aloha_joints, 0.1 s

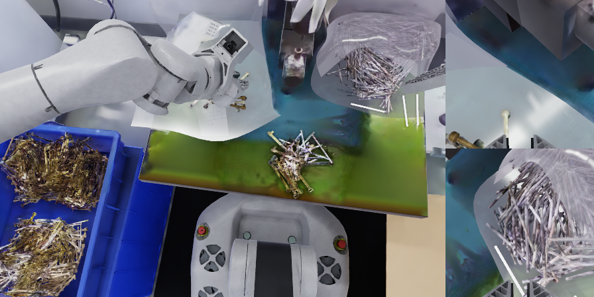R joints 15 -56 -96 -71 58 -50 53, 583 -250 99, 10 48 -87, 68 -68 -29, 11. L joints -5 54 89 -109 -90 51 26, 594 109 71, 48 -23 -85, -65 -75 -16, 18. Camera 219 50 734, 30 12 -95, 10 -99 -9
[-0.080, 0.948, 1.551, -1.907, -1.578, 0.888, 0.447, 0.15, 0.254, -0.970, -1.674, -1.241, 1.011, -0.867, 0.933, 0.09]

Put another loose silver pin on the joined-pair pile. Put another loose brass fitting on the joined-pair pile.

[-0.113, 0.822, 1.547, -1.741, -1.674, 0.974, 0.489, 0.16, 0.245, -0.932, -1.685, -1.144, 0.979, -0.800, 0.991, 0.09]
